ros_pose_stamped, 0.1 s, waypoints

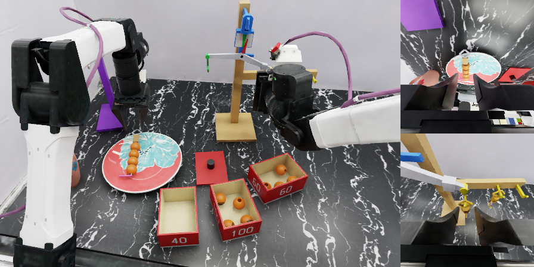R 484 -64 162, 98 13 -16, 14 -99 0, 42. L 401 293 88, 0 5 -100, 23 -97 -5, 41. Camera -106 12 552, 72 13 -68, 16 -99 -2
right_pose: {position: {x: 0.4837, y: -0.0640, z: 0.1615}, orientation: {x: -0.761, y: -0.052, z: -0.645, w: 0.044}}
right_gripper: {position: 0.0424}
left_pose: {position: {x: 0.4011, y: 0.2930, z: 0.0882}, orientation: {x: -0.993, y: -0.116, z: -0.002, w: 0.025}}
left_gripper: {position: 0.0409}

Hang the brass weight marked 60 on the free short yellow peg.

right_pose: {position: {x: 0.4832, y: -0.0641, z: 0.1614}, orientation: {x: -0.763, y: -0.053, z: -0.643, w: 0.044}}
right_gripper: {position: 0.0422}
left_pose: {position: {x: 0.4011, y: 0.2930, z: 0.0881}, orientation: {x: -0.993, y: -0.115, z: -0.004, w: 0.027}}
left_gripper: {position: 0.0416}
